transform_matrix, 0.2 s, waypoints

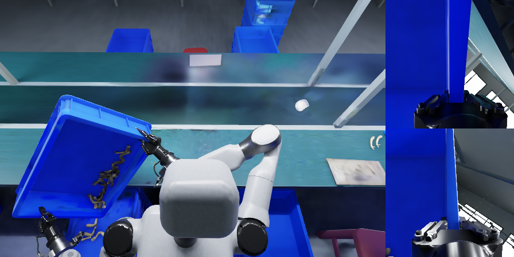R 405 223 422, 63 75 23, 43 -58 69, 16. L 143 686 178, 73 67 9, -44 57 -69, 16. Camera -95 -22 1165, 57 0 -82, 1 -100 0
right matrix: -0.648 0.433 0.626 0.405 0.336 -0.575 0.746 0.223 0.683 0.694 0.228 0.422; gripper: 0.016
left matrix: 0.515 -0.442 0.734 0.143 -0.467 0.573 0.673 0.686 -0.718 -0.690 0.089 0.178; gripper: 0.016

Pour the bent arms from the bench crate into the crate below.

right matrix: -0.659 0.425 0.621 0.400 0.322 -0.586 0.744 0.225 0.680 0.690 0.249 0.429; gripper: 0.000
left matrix: 0.531 -0.430 0.730 0.142 -0.457 0.580 0.674 0.687 -0.713 -0.692 0.112 0.186; gripper: 0.000
